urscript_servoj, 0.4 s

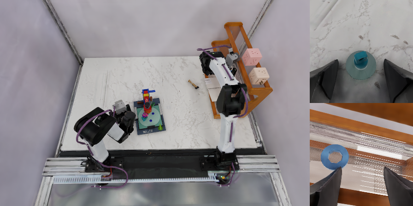R joints 6 129 120 -83 72 80, 441 -404 181, 11 -94 -33, -96 -18 19, 63. L joints -35 100 15 56 -57 -25, 313 249 21, 87 42 -27, 44 -90 0, 69. Camera -167 28 953, 50 0 -87, -1 -100 -1
servoj([0.1085, 2.2473, 2.0973, -1.4523, 1.2551, 1.3901]) # right
rq_move(69) # right
servoj([-0.6153, 1.7518, 0.2660, 0.9813, -0.9995, -0.4351]) # left
rq_move(50) # left

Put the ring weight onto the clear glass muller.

servoj([0.0955, 2.2574, 2.0802, -1.2083, 1.2643, 1.3434]) # right
rq_move(66) # right
rq_move(48) # left
